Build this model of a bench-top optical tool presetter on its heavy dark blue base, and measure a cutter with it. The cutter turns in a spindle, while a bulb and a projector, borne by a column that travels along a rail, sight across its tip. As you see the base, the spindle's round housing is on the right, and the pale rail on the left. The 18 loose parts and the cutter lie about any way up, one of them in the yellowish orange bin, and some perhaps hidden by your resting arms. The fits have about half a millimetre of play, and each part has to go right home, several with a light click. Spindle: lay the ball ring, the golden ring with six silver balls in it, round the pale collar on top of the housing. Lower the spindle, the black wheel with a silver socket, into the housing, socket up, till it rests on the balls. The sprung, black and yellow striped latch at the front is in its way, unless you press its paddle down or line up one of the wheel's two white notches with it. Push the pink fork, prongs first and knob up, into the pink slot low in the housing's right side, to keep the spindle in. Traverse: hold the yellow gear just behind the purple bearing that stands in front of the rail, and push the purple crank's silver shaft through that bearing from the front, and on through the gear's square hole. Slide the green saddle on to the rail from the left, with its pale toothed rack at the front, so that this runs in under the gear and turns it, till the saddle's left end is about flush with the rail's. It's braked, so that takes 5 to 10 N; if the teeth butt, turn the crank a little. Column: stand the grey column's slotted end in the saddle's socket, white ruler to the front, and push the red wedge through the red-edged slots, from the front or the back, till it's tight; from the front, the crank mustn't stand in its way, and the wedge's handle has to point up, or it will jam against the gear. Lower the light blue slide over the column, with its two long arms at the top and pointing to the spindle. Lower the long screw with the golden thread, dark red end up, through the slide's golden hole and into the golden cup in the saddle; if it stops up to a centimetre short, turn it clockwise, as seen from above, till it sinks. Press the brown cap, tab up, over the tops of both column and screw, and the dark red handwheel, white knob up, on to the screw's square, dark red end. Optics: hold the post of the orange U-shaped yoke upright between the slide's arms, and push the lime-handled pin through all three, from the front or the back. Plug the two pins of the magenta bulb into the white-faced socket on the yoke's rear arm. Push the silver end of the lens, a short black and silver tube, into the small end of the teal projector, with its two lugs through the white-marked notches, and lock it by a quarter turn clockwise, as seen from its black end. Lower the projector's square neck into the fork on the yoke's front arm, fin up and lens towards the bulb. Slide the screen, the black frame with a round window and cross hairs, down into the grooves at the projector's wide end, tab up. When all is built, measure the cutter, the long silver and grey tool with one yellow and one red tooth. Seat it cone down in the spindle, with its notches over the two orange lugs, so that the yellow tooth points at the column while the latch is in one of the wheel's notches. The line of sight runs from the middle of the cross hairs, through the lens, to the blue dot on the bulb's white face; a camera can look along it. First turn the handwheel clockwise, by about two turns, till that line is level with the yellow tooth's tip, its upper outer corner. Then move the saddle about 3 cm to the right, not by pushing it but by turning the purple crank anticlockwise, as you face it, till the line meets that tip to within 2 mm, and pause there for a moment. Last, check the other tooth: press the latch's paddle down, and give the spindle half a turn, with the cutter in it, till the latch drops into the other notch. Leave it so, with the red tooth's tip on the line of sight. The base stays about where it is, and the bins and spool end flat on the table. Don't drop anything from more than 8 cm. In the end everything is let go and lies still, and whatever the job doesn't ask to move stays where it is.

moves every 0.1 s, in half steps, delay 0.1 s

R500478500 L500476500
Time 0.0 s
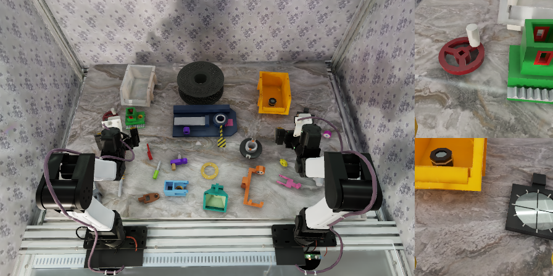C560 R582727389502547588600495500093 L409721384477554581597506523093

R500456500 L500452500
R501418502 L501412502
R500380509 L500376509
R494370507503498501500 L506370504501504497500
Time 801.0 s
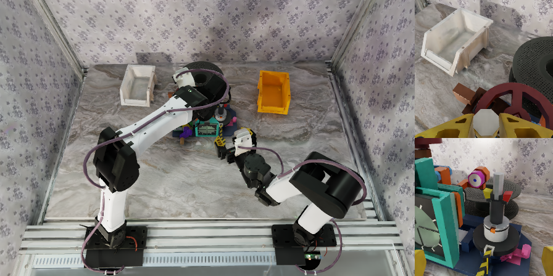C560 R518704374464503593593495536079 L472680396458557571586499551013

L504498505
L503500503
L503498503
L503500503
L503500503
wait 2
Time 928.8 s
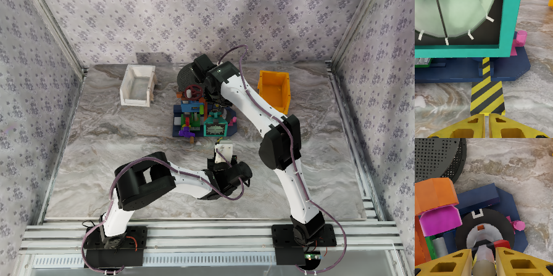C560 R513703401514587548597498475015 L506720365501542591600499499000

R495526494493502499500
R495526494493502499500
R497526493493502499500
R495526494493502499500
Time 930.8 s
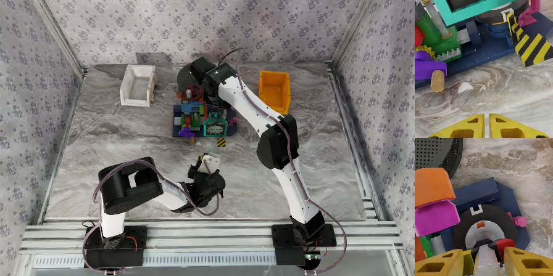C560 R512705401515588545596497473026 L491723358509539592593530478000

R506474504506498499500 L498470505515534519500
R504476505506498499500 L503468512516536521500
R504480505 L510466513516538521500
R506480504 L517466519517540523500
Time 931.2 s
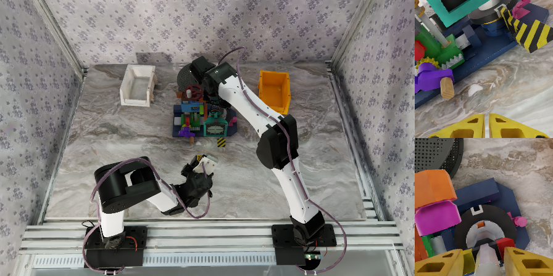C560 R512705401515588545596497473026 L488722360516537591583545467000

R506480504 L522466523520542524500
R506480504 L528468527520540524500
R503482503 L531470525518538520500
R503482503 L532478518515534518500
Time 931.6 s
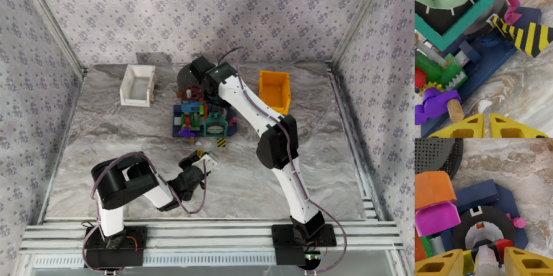C560 R513705401516588546596496474026 L489720364525535590569559458000

R503484501 L533482516512528512500
R501484502 L533482516510524507500
R503488501 L534482517508520503500
R502498499 L533480520510518502500
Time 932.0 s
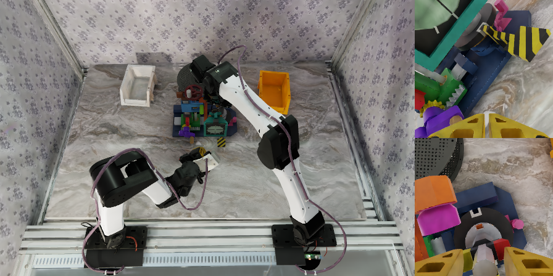C560 R513702401515587547596497474026 L491720367530535588559566453000

L533482520510516502500
L527488516507514501500
L525492511505512498500
L521494508503510497500
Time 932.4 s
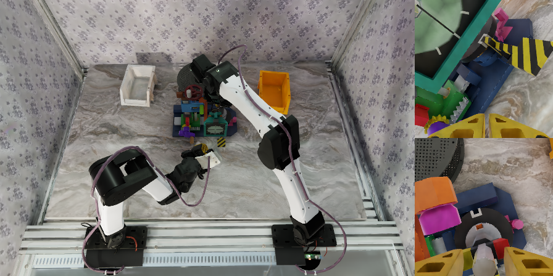C560 R513702401515587547596497474026 L493718368532534588556568453000

L519494507503508497500
L519492507505506496500
L517492508504506494500
L513492505504506494500
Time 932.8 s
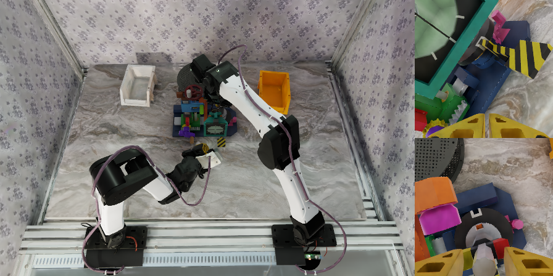C560 R513702401515587547596497474026 L494719369534535588555569452000

L509490505502504495500
L507490501
L505492502
L502494499
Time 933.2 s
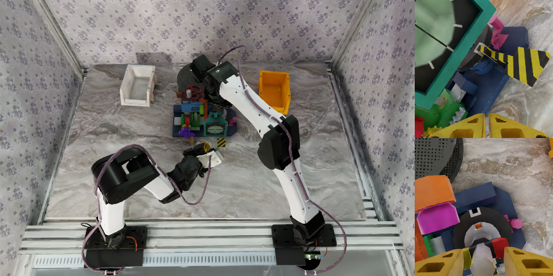C560 R513703401516587547596497474026 L495718369536533587555568452000

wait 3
R492500501
R486500502
R485498505
R482502504
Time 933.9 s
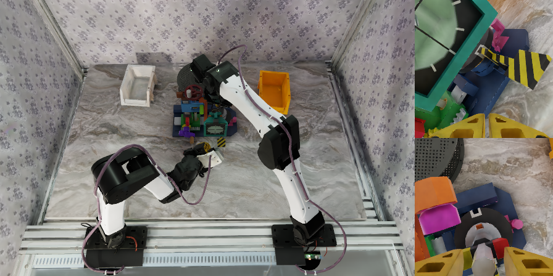C560 R512700402514586549596500474026 L495718369536533587555568452000

R483518501
R485536496490498493500
R487546495490498492500
R489546494490500492500
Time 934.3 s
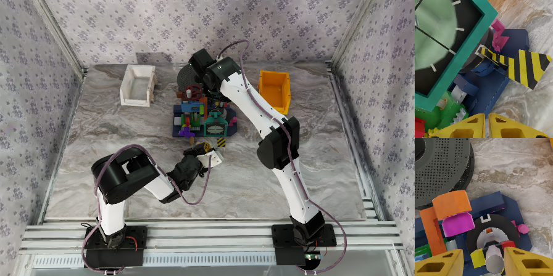C560 R511697403512585551597501474026 L495718369536533587555568452000

R493540494490500493500
R498540496491500495500
R500540496491500495500
R502538495491500495500
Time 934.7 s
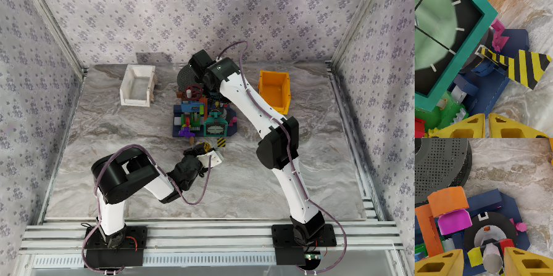C560 R512699402514586548597499474026 L495718369536533587555568452000

R502524499
R503514501
R499508503
R495498504
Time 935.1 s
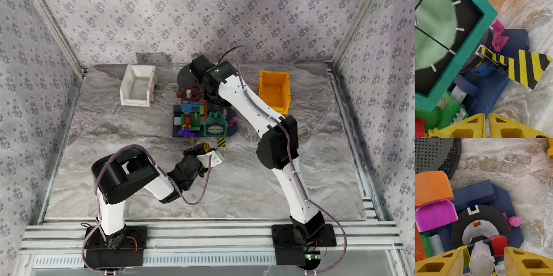C560 R514704400517588545596495474026 L495718369536533587555568452000

R492490506505500506500
R492492506504500505500
R492494506504500505500
R492496506
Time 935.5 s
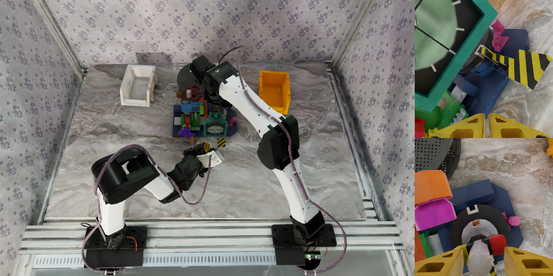C560 R513703400516587546596496474026 L495718369536533587555568452000

R494498505
R495498504
hold
hold
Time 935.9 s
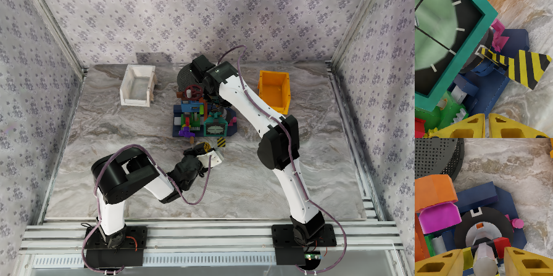C560 R513703401515587547597497474026 L495718369536533587555568452000

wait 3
L479504492494494492514
L457504482488488483507
L439506477479482474506
L430510477475476470500
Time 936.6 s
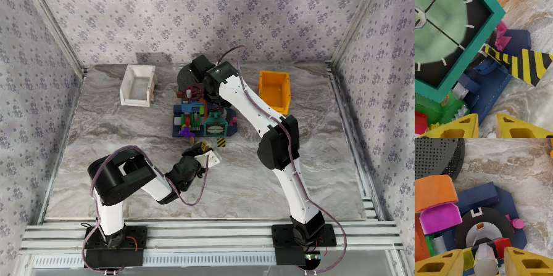C560 R513703401515587547597497474026 L492717367536534587561562451006

L432514485473472466508
L430520490471470465506
L432524496471468465508
L435524497471466465505
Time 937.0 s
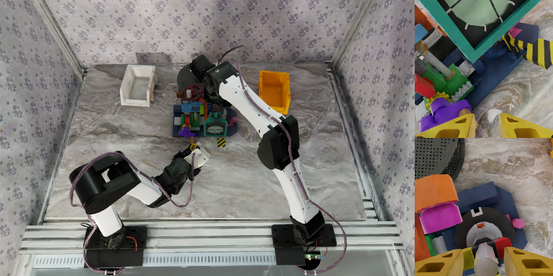C560 R513703401515587547597497474026 L484716365534537586576543452016

L441524501472466467507
L442526502472466467505
L443528506470464468508
L446530507470464468506
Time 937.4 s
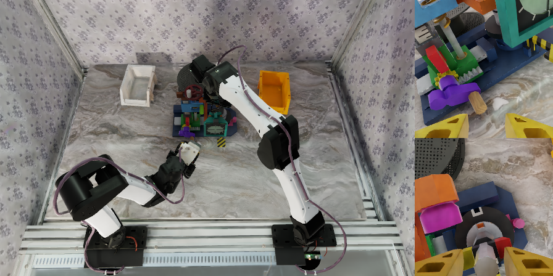C560 R513703401515587547597497474026 L478715366530541586589521459025

L450528510472464469500
L455524516474464468500
L460518523476464467500
L468510530479462463500
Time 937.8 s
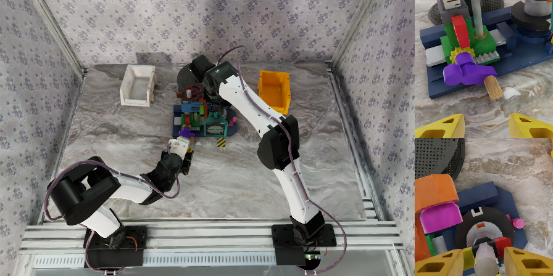C560 R513703401515587547597497474026 L471719367524548584596502471028

L478502539481464463500
L482502543481464463500
L487508543484470470500
L492516536486476478500
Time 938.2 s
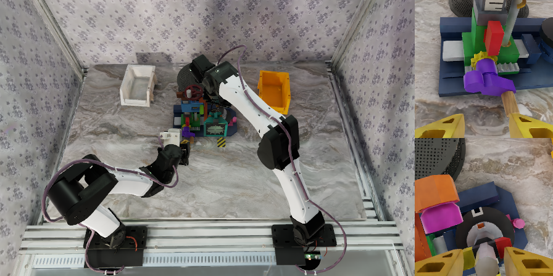C560 R513702401515587547597498474026 L469717374519549585598481489028

L495528528487484486500
L496534524486488493500
L495534518488492497500
L497530517490494498500
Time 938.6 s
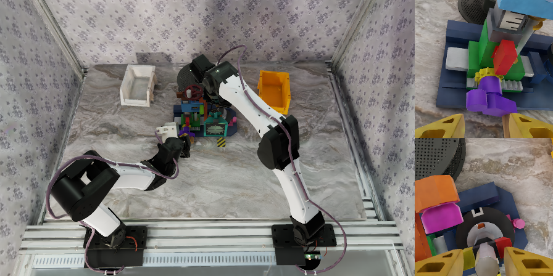C560 R513702401515587547597498474026 L468717377518551584596473496028

L499532518492496501500
L500534520493496503500
L500530520495496502500
L499524516
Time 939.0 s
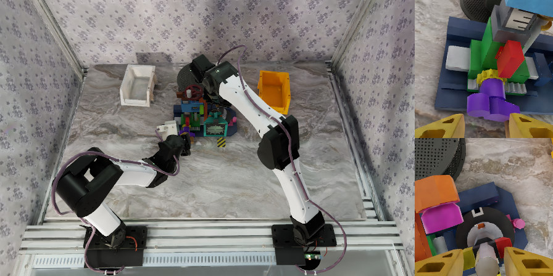C560 R513702401515587547597498474026 L469719379517552584596473497028

L500518513
L499516512
L501516511
L501516511
L501516511
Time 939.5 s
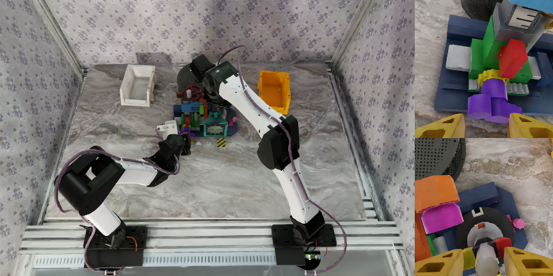C560 R513702401515587547597498474026 L469720380517553583596473498028

L499512507
L500504504
L500498504
L502496504
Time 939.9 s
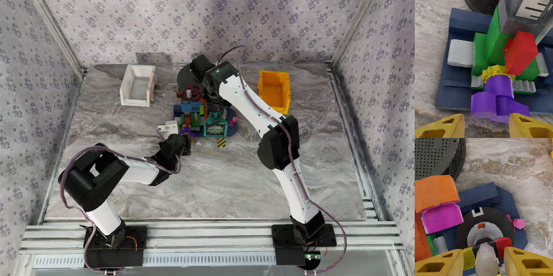C560 R513702401515587547597498474026 L468722380516554583596474499028

L502496504
hold
hold
hold
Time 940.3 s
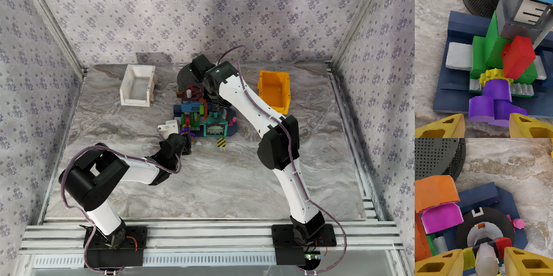C560 R513702401515587547597498474026 L469721381516553583596473499028

hold
L497504499499500494500
L496506500499502487500
L495510502498502486500
L495516498496502486500
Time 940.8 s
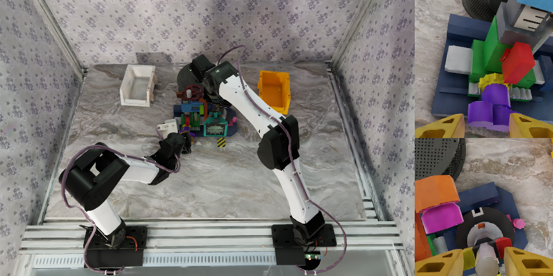C560 R513702401515587547597498474026 L468720382518551584595468499028

L498522495496504491500
L500524496496504495500
L498524496495504498500
L497524497496504500500
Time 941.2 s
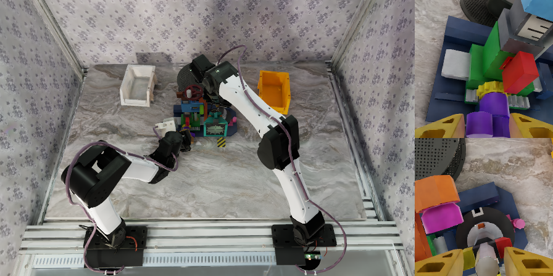C560 R513702401515587547597498474026 L468722384520551584593464499028

L499518498
L500514500
L501510497
L501506497
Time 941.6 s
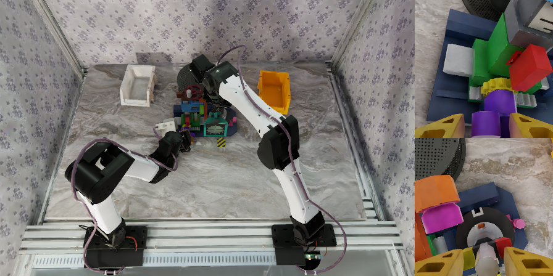C560 R513702401515587547597498474026 L468724384521552583593464499028

L501504497
L500504496
L500504496
L500506496
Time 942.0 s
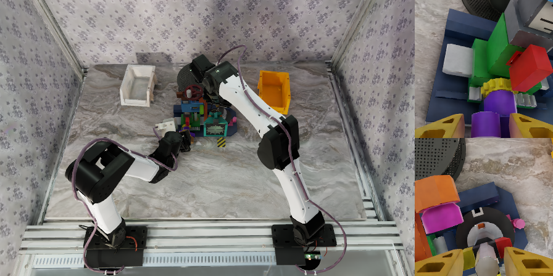C560 R513702401515587547597498474026 L468724384521552583593464499028

L500506496
L498506496
L498506496
L497506497
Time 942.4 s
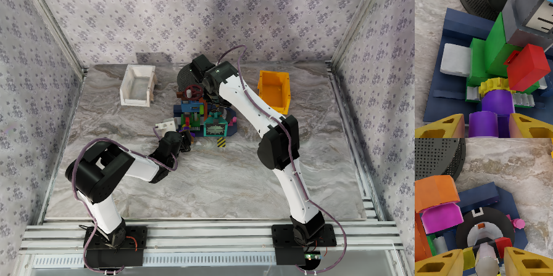C560 R513702401515587547597498474026 L469724384522552583593463498028

L497504497
L497504497
L498504496
L498504496
L500506496500498500500
L500506496
L500504496
L498504496
L498504496
L497504497
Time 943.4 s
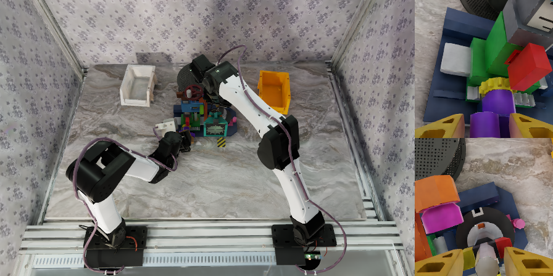C560 R513702401515587547597498474026 L469724384522551583593463498028

L497504497498498501480
L497504499498498501480
L499504498498498501490
L499504498497500499490
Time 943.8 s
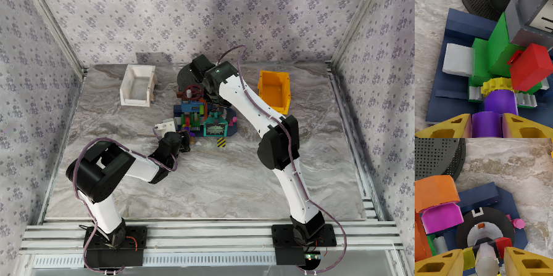C560 R513702401515587547597498474026 L468724384521551583593463499018

L499504498498500501490
L499504498498500495490
L497506499498500490490
L497506499498500486490
L499506498498502481490
L499506498497504479490
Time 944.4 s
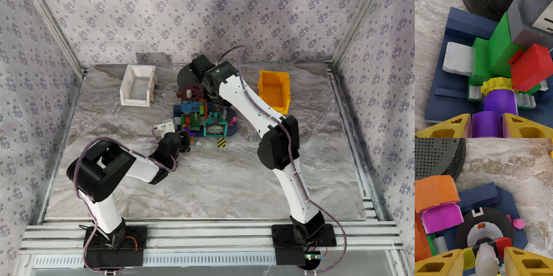C560 R513702401515587547597498474026 L468725384523550584591459500018

L501506497499504478490
L501506497498504486490
L501506497498504490490
L501504497498504495490
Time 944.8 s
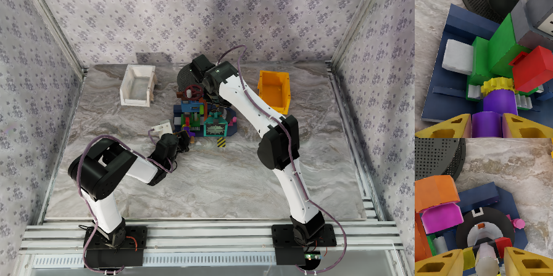C560 R513702401515587547597498474026 L468725384526548584588452500018

L501504497498504495490
L501504497
L501504497
L501504497
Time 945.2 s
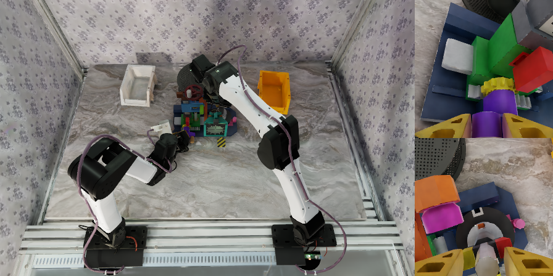C560 R513702401515587547597498474026 L468725384528548583587451499018

L501504497
hold
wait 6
L501504497499500498490
L503506497499502492490
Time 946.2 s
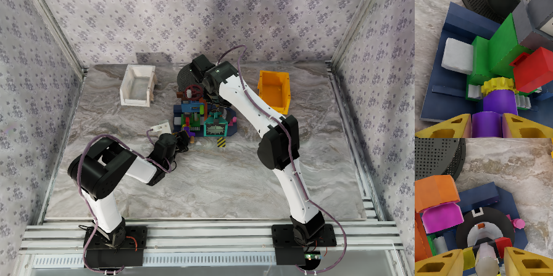C560 R513702401515587547597498474026 L468725384528548583587450499018

L503506497499502489490
L503506497499502487490
L503506497497502488490
L503506497498502490490
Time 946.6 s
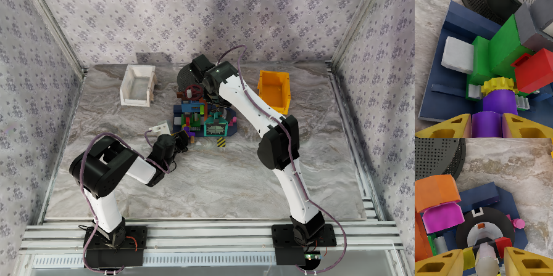C560 R513702401515587547597498474026 L468726384531545583583444499018

L503506497498502495490
L503506497
L503504497
L503504497
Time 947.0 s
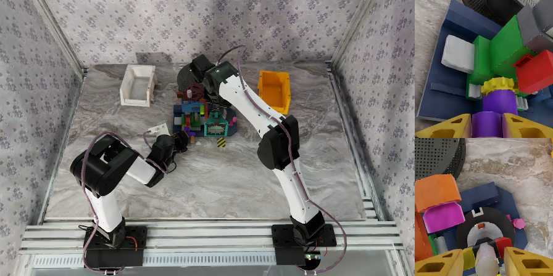C560 R513702401515587547597498474026 L468726384532545583582443499018

L503504497
L503504497
L503504497
L503504497
L501504497
L501504497
L501504497
L499504498
L499504498
L502502499500500500514
L502498499500500500505
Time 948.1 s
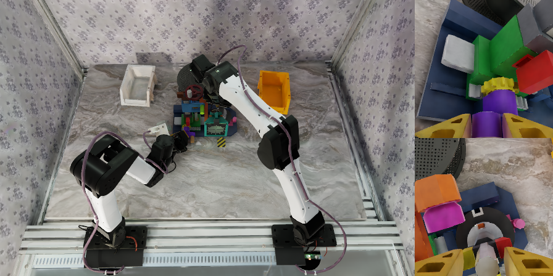C560 R513702401515587547597498474026 L468726384533545583582442499020

L500498500500500500508
L505494502
L505494502
L508492503
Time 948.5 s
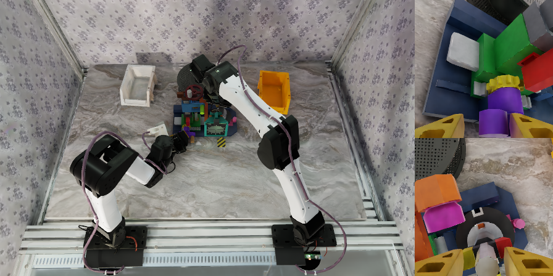C560 R513702401515587547597498474026 L467727384532545583581442500028

L508492503
L508492503
L505492498
L504490494
L500486487
L499484478
L496478471
L491474471
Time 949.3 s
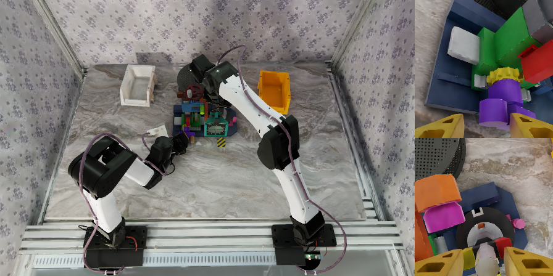C560 R513702401515587547597498474026 L467729378534551579583444500028

L483448473510494498496
L484422474515492495500
L499406463521492503492
L508404455523488512494
